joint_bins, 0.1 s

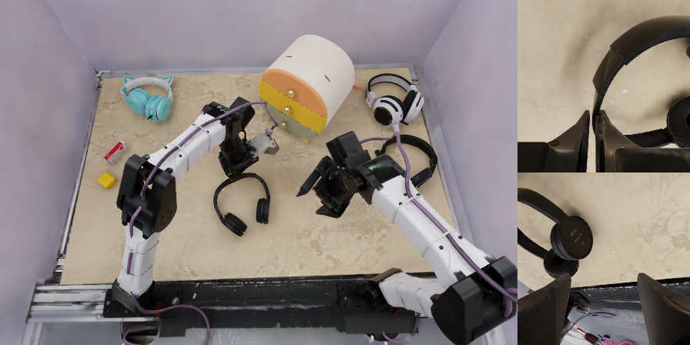R joints 24 77 61 -54 -10 64, 227 -135 133, 21 29 -93, -58 -73 -36, 63. L joints -32 128 108 -69 15 35, 333 66 48, -15 -24 -96, -91 -36 23, 5. Camera -26 -8 898, 40 1 -92, -2 -100 -1

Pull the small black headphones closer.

128 128 128 128 128 128 179 127 134 135 124 127 138 0
